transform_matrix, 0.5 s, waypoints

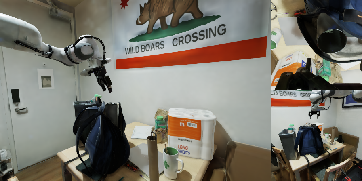R 727 70 476, 33 -7 -94, 21 98 0, 88. Camera 223 -619 574, 74 66 -11, 66 -75 -1
matrix: -0.920 0.211 0.330 0.727 0.198 0.978 -0.073 0.070 -0.338 -0.002 -0.941 0.476; gripper: 0.088

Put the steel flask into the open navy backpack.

matrix: -0.920 0.207 0.332 0.725 0.195 0.978 -0.068 0.071 -0.339 0.002 -0.941 0.478; gripper: 0.089
